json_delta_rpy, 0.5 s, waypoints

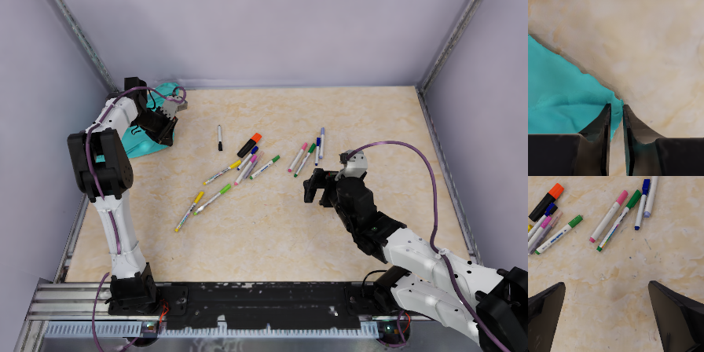R 283 -155 116, 90 22 -38, 12 -95 -28, 87. L 502 326 21, 30 -34 -89, -72 -70 3, 10. Camera -109 -21 856, 49 3 -87, 0 -100 -3

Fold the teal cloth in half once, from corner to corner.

{"right": {"position": {"x": 0.0, "y": 0.0, "z": 0.1}}, "left": {"position": {"x": 1.4, "y": -0.4, "z": 16.3}, "rotation": {"roll": 0.0, "pitch": -1.3, "yaw": 0.0}, "grip": 0.00}}
